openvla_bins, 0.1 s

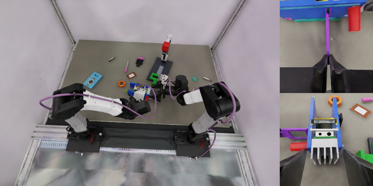R 78 -10 918, -93 -12 34, 28 -84 47, 70. L -17 87 898, 19 -26 95, 96 25 -12, 5. Camera 869, 2 -49 -87

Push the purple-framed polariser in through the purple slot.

127 127 128 129 128 128 102 129 126 129 129 126 128 0
